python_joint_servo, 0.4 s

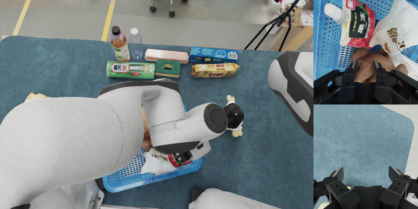R joints -11 -19 -11 -147 -23 118 21, 334 -445 239, -23 -21 -95, -93 -25 28, 85. L joints -35 0 -23 -149 14 134 29, 227 -55 112, 3 28 -96, -61 77 21, 29. Camera 69 -31 906, 33 4 -94, 11 -99 0
right.servo_j([-0.188, -0.330, -0.184, -2.563, -0.393, 2.063, 0.363])
right.gripper.move(0.085)
left.servo_j([-0.610, -0.002, -0.401, -2.594, 0.249, 2.347, 0.501])
left.gripper.move(0.029)

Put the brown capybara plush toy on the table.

left.servo_j([-0.611, -0.159, -0.371, -2.537, 0.132, 2.161, 0.645])
left.gripper.move(0.000)
